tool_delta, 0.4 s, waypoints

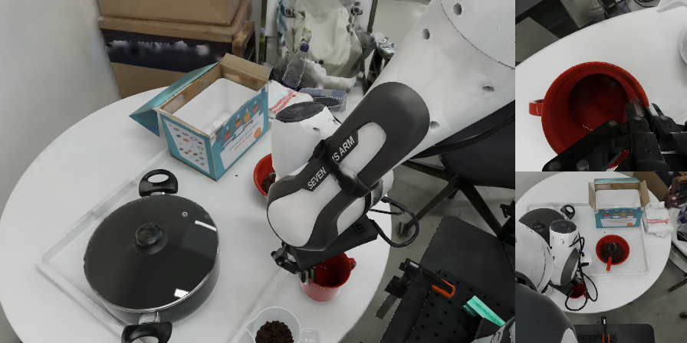R 92 679 351, 10 97 -24, -92 0 -39, 6. Camera 749, 0 74 67, 100 0 0

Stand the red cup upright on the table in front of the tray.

R498500502501500501494
